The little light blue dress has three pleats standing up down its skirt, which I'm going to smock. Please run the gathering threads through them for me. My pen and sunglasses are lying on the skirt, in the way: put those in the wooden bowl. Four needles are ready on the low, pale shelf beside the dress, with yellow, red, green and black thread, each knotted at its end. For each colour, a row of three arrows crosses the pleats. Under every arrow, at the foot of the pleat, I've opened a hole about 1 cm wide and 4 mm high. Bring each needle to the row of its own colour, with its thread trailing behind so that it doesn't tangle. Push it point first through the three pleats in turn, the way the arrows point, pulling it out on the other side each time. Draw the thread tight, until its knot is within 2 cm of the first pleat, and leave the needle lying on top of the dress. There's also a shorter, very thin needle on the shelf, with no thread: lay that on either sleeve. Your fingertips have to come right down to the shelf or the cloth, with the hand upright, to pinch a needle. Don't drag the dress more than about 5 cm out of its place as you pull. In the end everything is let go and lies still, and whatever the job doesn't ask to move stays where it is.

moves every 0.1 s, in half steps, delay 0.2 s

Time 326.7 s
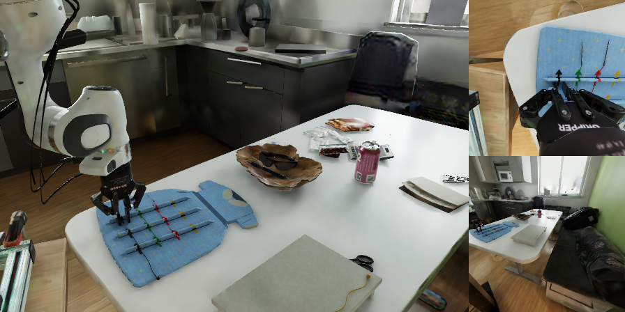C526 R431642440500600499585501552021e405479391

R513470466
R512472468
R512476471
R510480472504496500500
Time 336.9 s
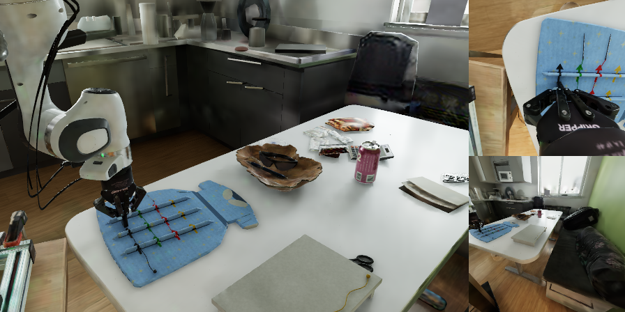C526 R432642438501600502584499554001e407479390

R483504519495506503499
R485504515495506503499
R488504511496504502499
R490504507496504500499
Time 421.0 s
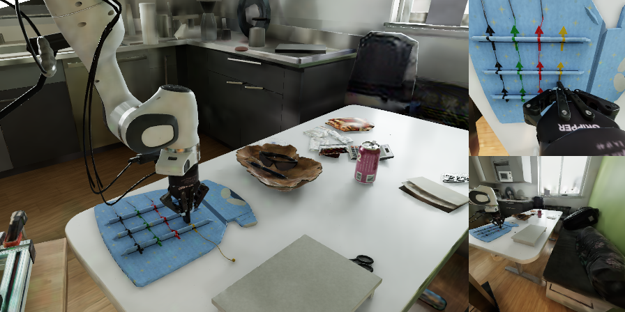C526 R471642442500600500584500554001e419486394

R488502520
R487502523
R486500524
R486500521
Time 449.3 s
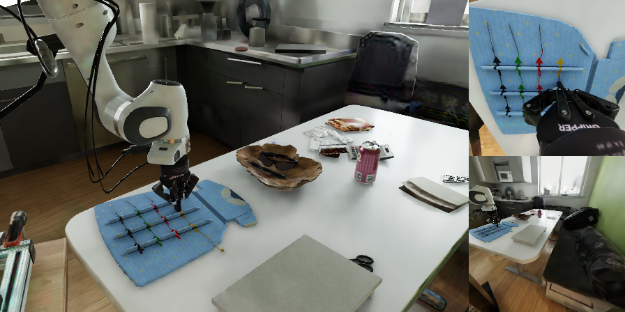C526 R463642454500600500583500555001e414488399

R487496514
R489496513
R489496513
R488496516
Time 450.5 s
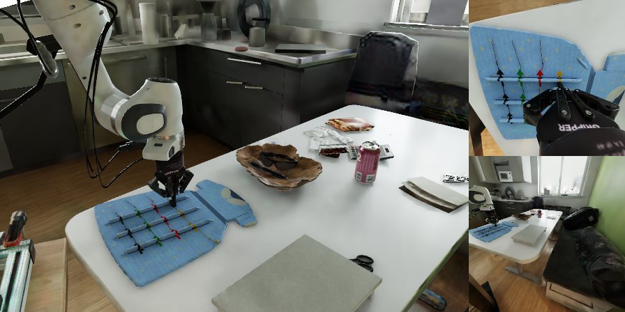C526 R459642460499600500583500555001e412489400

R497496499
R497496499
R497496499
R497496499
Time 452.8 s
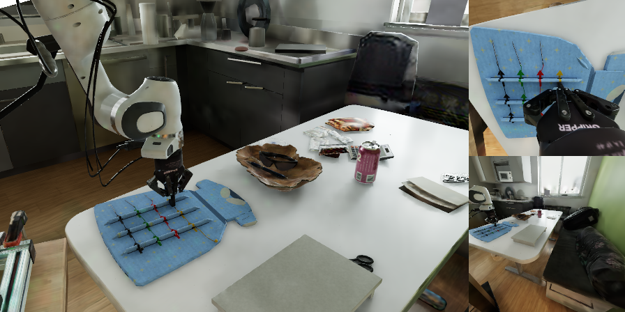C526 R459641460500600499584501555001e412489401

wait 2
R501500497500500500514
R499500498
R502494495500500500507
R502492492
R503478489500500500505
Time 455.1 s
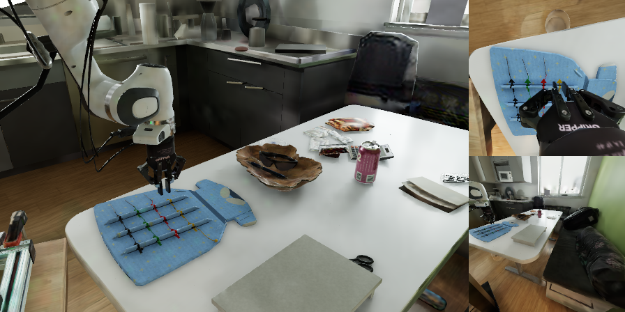C526 R453635466499600499584502555020e408486399

R513534511
R511528512
R510524515
R509522516
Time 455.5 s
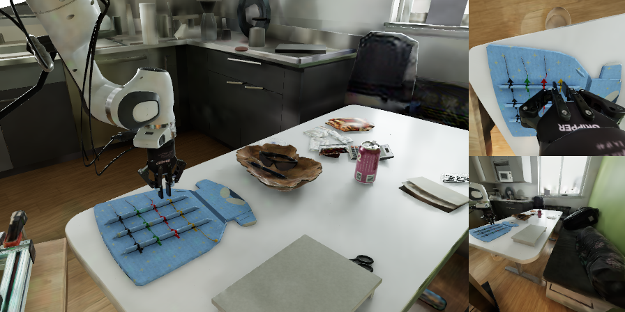C526 R453638465499600498584502554020e408487400

R507520517
R507522517
R507520512
R505516509
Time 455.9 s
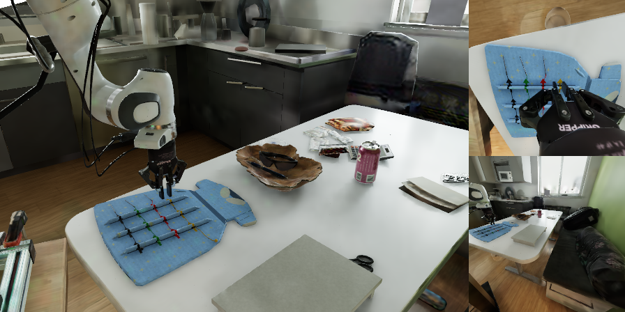C526 R454638466500600498584501554020e409488400

R503510505
hold
R498496501
R498494501
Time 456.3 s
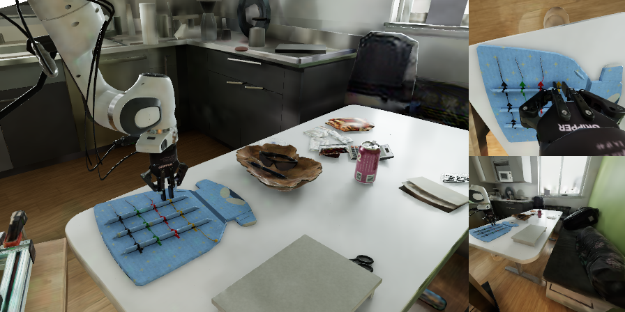C526 R454641467500600499584500554020e410490402

R499494498
R498494496
R498496496
R498496496
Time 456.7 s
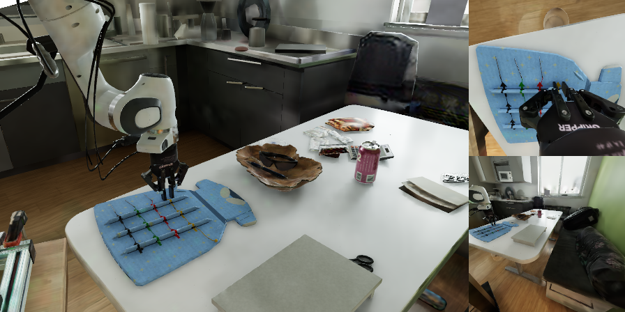C526 R455641467500600500584500555020e410490402

R498496496
R498496496
R498496496
R498496496
R498496496
R498496496
R497496495
R497496495
R497498495
R498498496
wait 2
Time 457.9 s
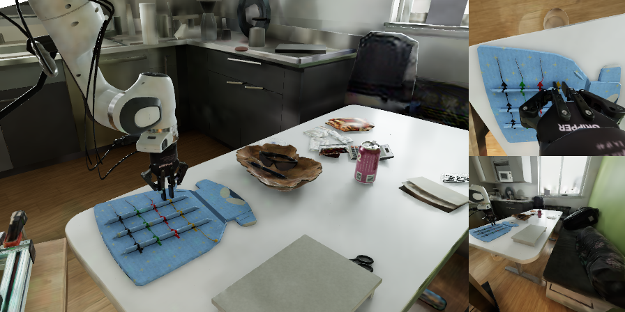C526 R454640467500600500584500555020e410490402

hold
R497506499
R496510497500498500500
R497512499
R498514501
R499512503
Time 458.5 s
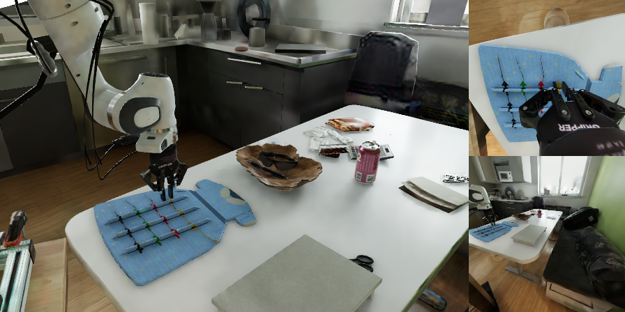C526 R454641466500600499584501555020e409490402

R500510504
R503510505
R503510505
R504510507
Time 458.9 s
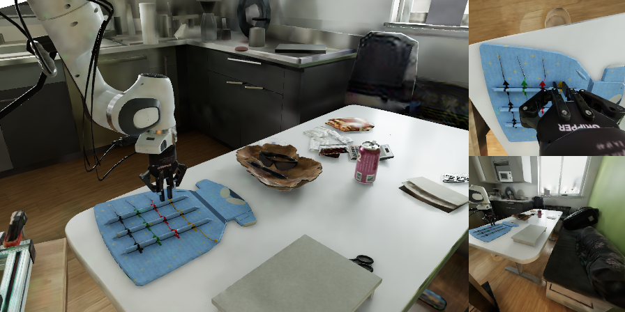C526 R454641466499600499583501555020e409490402

R504510507
R504508507
R503508505
R503508505
R502506504
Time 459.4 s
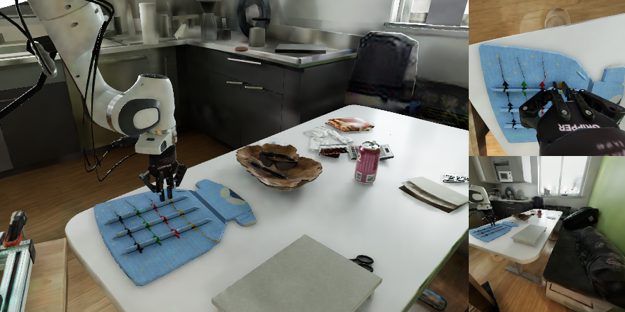C526 R454641466499600500583501555020e410490402

R502502504
R502502504
R502502504
R502502504
R502502504
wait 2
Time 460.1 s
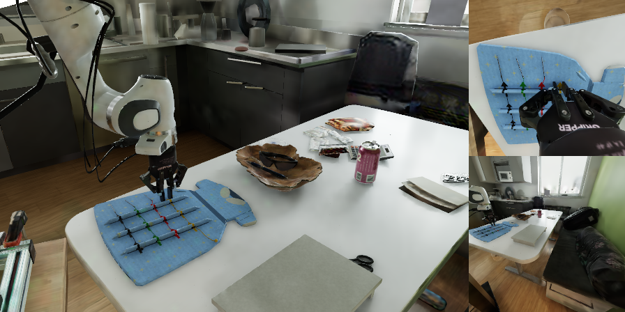C526 R454642467500600500583500555020e410490402

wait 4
R501502497498500501493
R501502497498500501493
R501502497498500501495
R501502497
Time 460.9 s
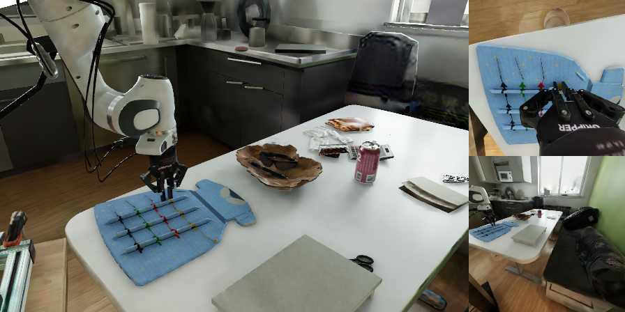C526 R454642467500600500583500555016e410490402

R501502497
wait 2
R501502497
R501502497
R501502497
R501502497498500501494
R501502497498500501494
R501502497498500501495
R500502496
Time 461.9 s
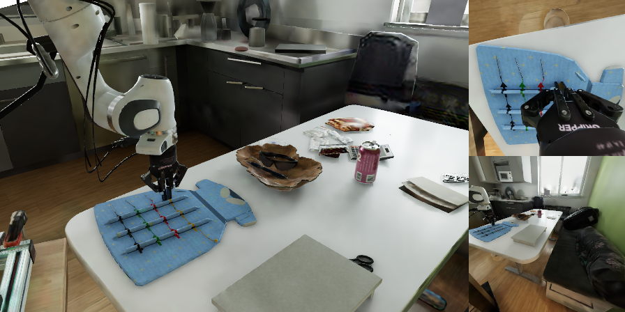C526 R454642467500600500583500555010e410491403

R500502496
R500502496
R500502496
R500502496
R500502496
R500502496
R500502496498500501493
R500502496498500501493
R500502496498500501495
R500502496
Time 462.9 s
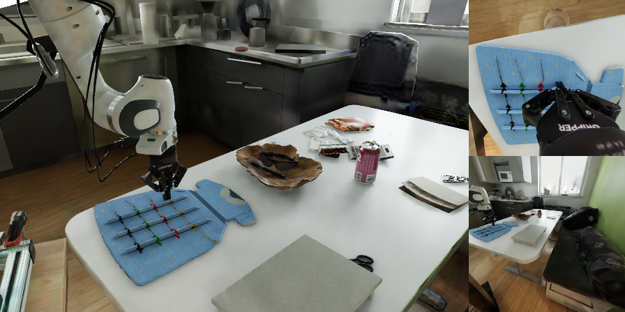C526 R454642467500600500583500555003e410491403

R500502496
R500502496
R500502496
R500502496
R500502496
R500502496
R500502496
R500502496
R500502496
R500502496
R500502496
R500502496
R500502496
R500502496
R499500498
R497500499
R495500503
R492500507
R489500513
R485500518
R481500519
R477500521
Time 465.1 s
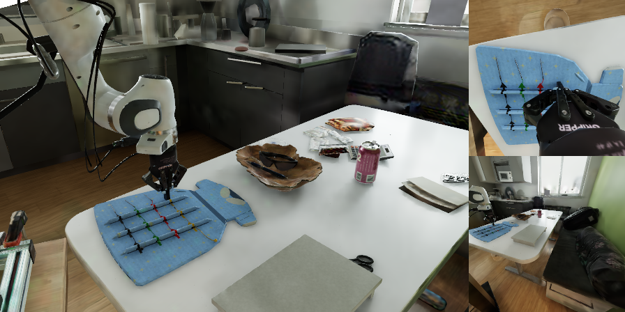C526 R454642468500600500583500555000e410491403

R500500500500500500500
R500500500
hold
hold
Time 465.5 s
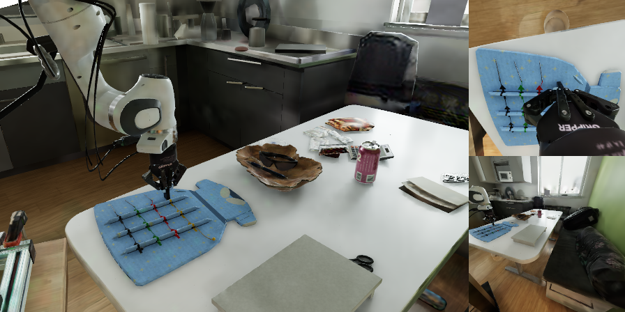C526 R454642469500600500583500556000e410491403

R501498497
R500496496498502501500
R498496496
R495496496
R493496499
R488496502
R484496509
R480498513
R480498513
R477498517
R476498518
R476498515
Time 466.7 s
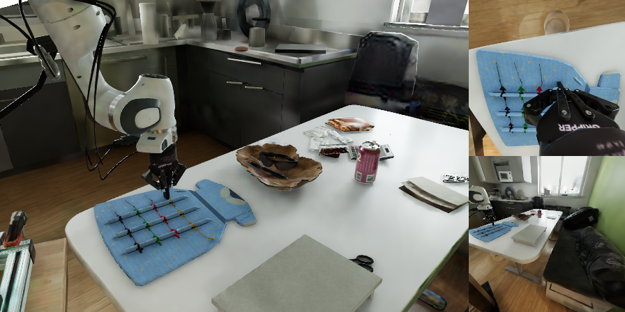C526 R453642470500600500583500556000e410492403

R476498518
R476498518
R476498515
R479498511
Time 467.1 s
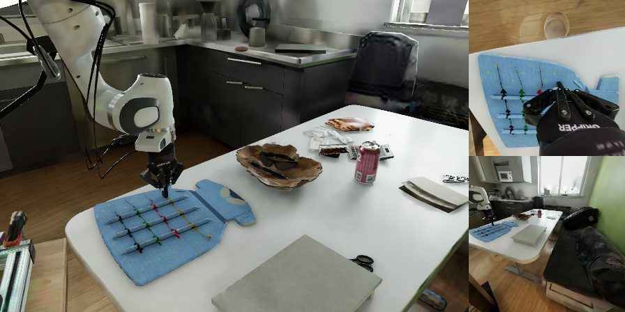C526 R452642472499600500583500556000e409492404

R483498507
R485498506
R486498503
R488498502
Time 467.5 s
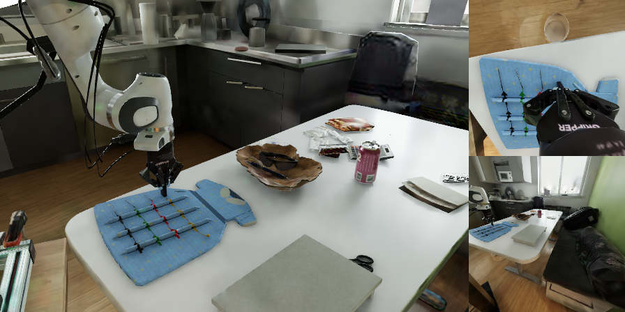C526 R451642473499600501583500556000e408492404

R491498500
R496498497
hold
R501498497
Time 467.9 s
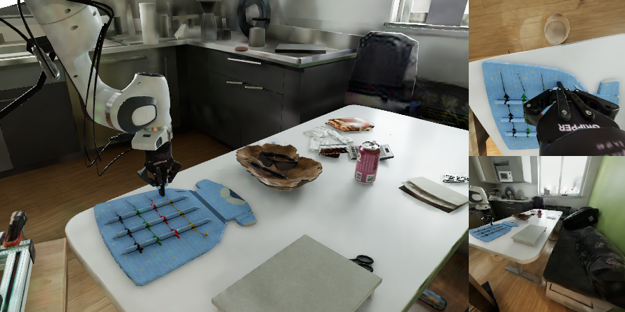C526 R449642474499600500583501555000e408492405

R501498497
R501498497
R503498496
R503498496
R503498496
R503498496
R504498498
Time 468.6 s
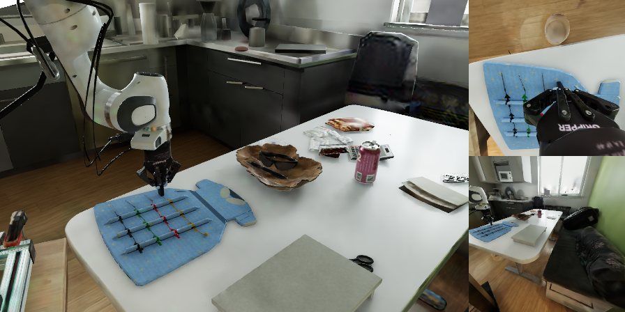C526 R448642474499600500583501555000e408492405

R504498498
R504498498
R504498498
R504498498
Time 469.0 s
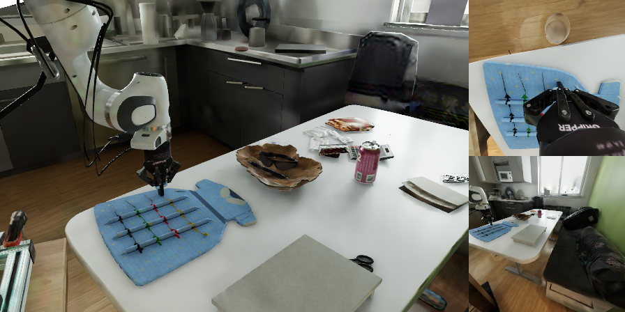C526 R448642474499600499583501555000e407492405

hold
hold
hold
hold
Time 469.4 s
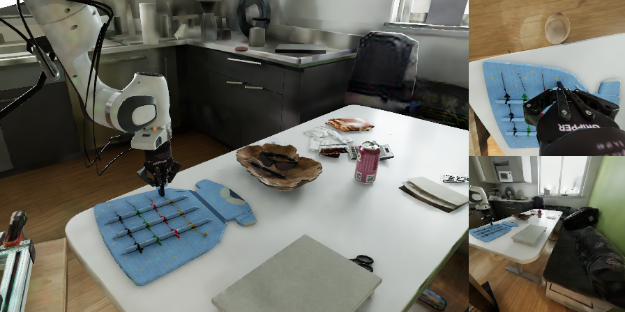C526 R449642474499600499583501555000e408492405

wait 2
R496496505
R494496506
R489496513
R485496519
R481494524
R480496529
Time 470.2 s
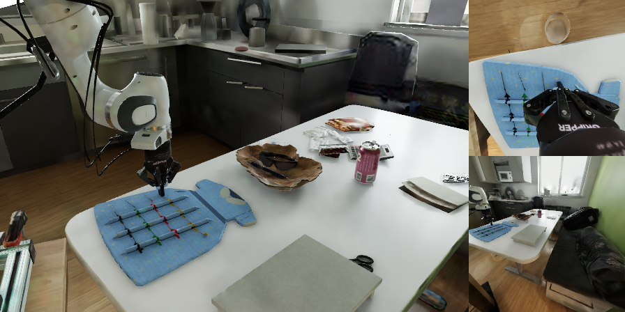C526 R449642474499600499583501555000e407492405

R484496525
R486498524
R489500522
R489502522
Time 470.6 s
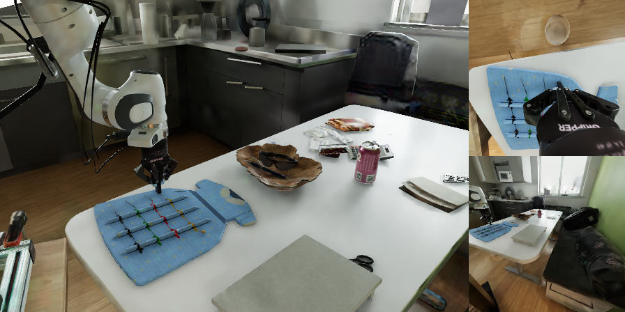C526 R446641476500600500583501555000e406493405

R487504523
R488504525
R488504525
R493504520
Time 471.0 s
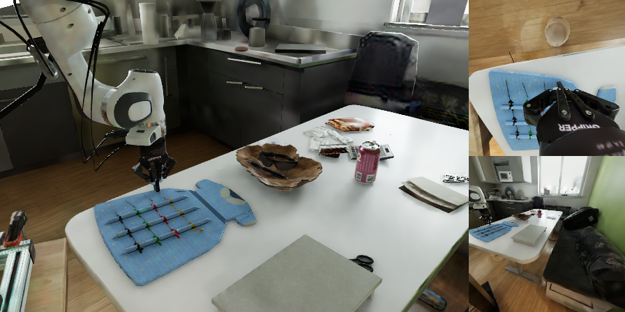C526 R444641478499600500583501555000e405493406

R495504516
R497504511
R499502510
R499502510
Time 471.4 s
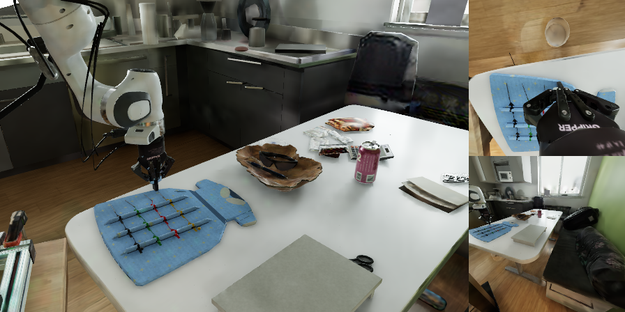C526 R443641480500600500583501555000e405493406

R499502510
R498502508
R498502505
R497502504
hold
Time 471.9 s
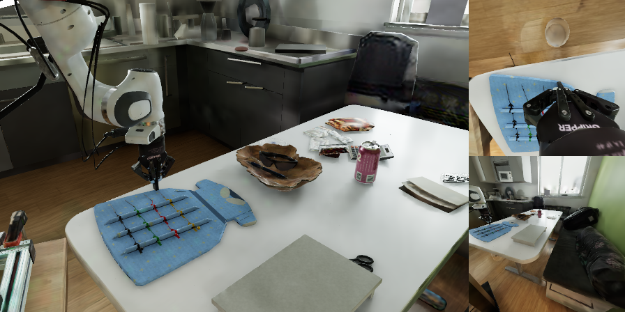C526 R443641481499600499583501555000e405494407

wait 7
R498500501
R495500503
R494500506
R494500506
R496500505
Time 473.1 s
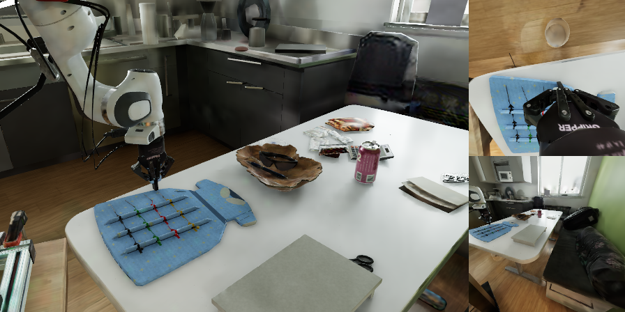C526 R443641481499600499583501555000e405494407

hold
hold
hold
hold
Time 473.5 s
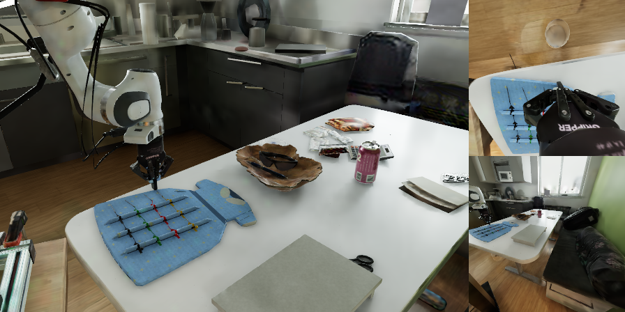C526 R442641482499600500583501555000e405494407

R501502502499500498514
hold
R503500501499500498506
R504498498
R505484497
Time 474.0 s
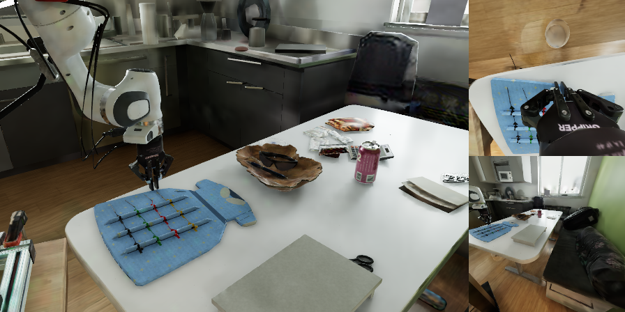C526 R442641482499600500583501555014e404494407

R505472497500500500505
R504454498500500500511
R500436496500500500510
R501396481
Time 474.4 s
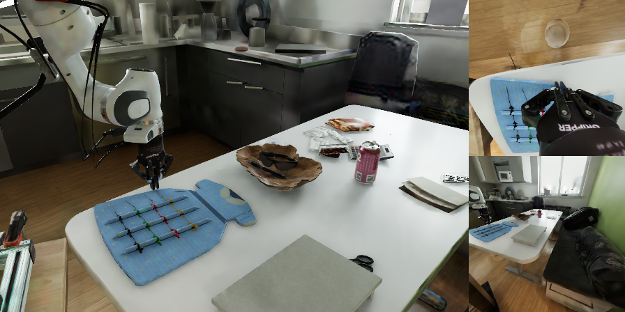C526 R442641483500600499583501555013e404494407

R503364464
R506344440
R507338417
R497382424
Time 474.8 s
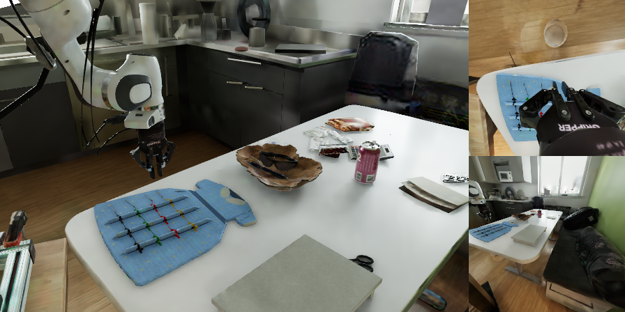C526 R445629483501600499583500556020e403489402

R498394408
R498402396
R506400378
R510394364
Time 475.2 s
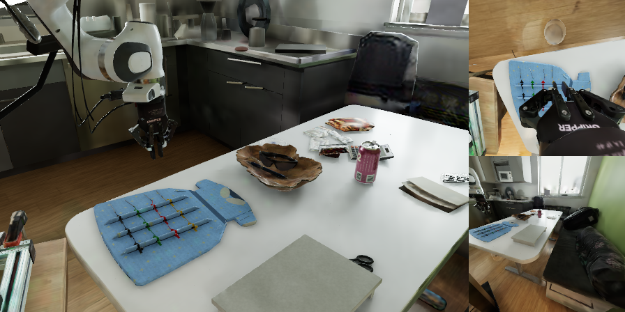C526 R448611475501600499583500555020e403477388

R509392358
R507392355505500504500
R506394356506500506500
R504396357507498505500
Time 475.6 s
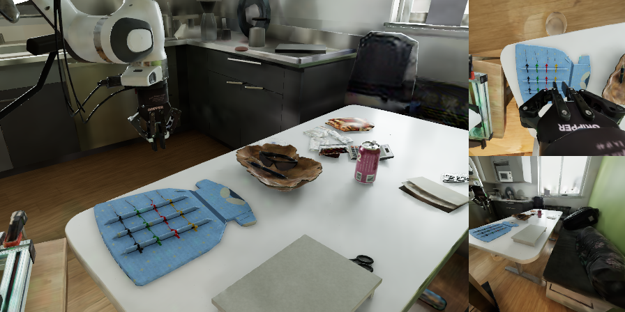C526 R454597459502600497584500555020e403468372

R494426396507498505500
R482456434507496505500
R475482466506494503500
R477500483504494503500
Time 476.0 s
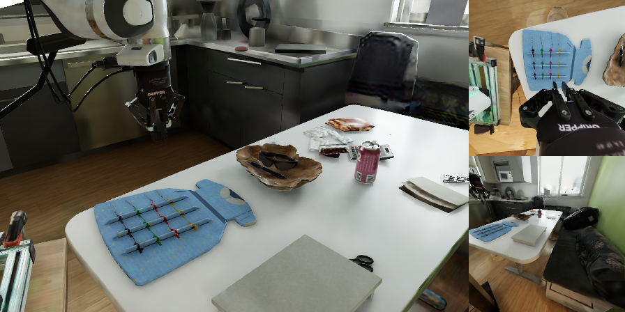C526 R458583442501600497585501553020e402463352

R480504488503494501500
R482504492503494501500
R485500494503494501500
R490496499505496502500
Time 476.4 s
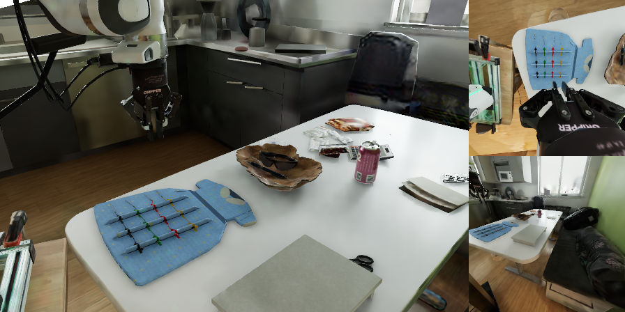C526 R457582439500600498585501553020e402463347

R496494500
R500496500
hold
hold
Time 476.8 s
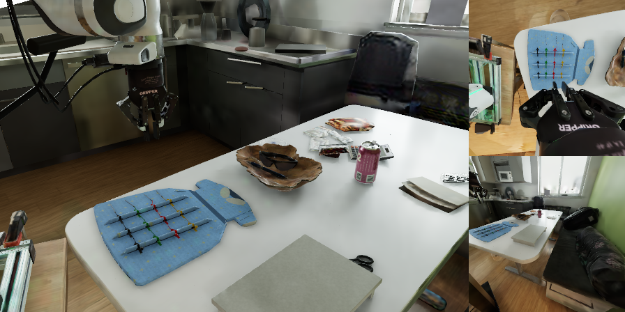C526 R455582438500600499583501555020e401463345

R504502503
R502504504
R502502504
R501502502
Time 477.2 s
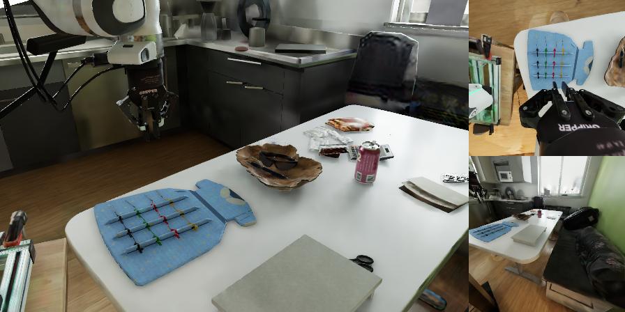C526 R455581438500600500583500555020e401463344

R501502502
R499504503
R499502503
R500502504
R500502504
R502502504
R502502504
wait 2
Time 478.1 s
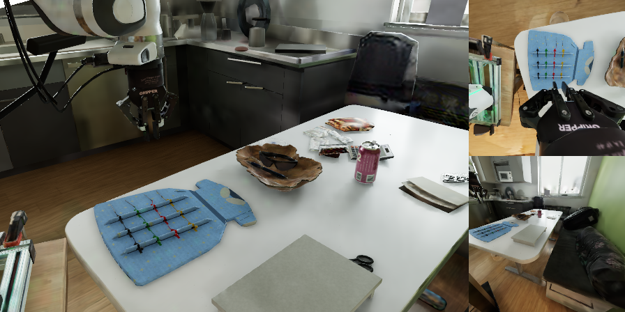C526 R455582438499600500583501555020e401463345

R502498504
hold
hold
hold
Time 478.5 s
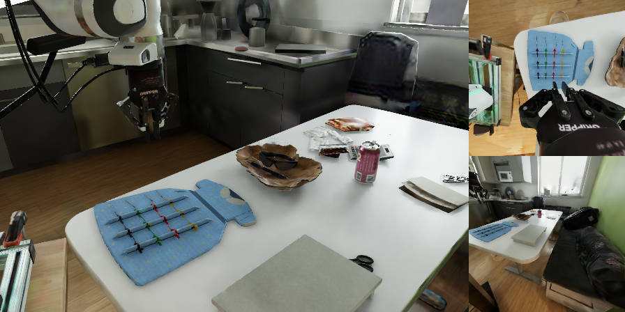C526 R455582438499600500583501555020e401463345

hold
hold
hold
hold
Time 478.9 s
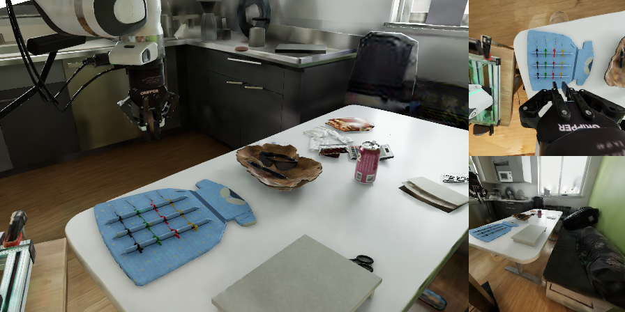C526 R456582439500600500583500555020e401463345

hold
hold
hold
hold
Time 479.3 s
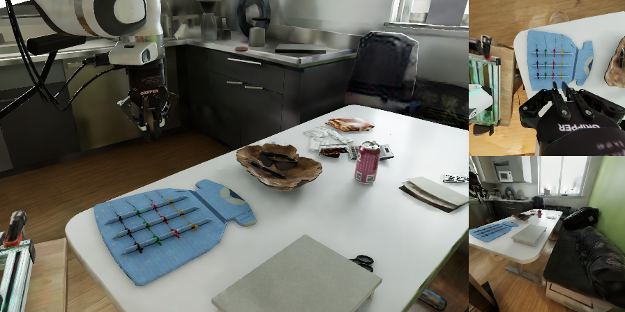C526 R455582439500600500583500555020e401463345

hold
hold
hold
hold
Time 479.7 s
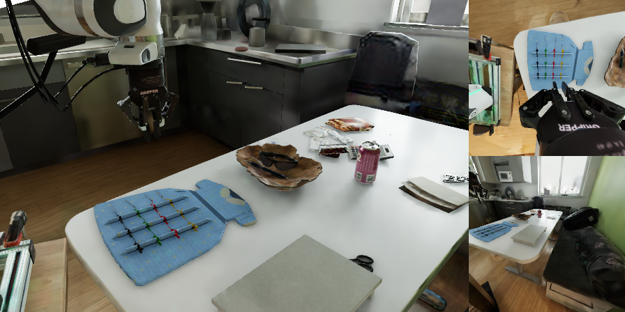C526 R455582439500600500583500555020e401463345

done
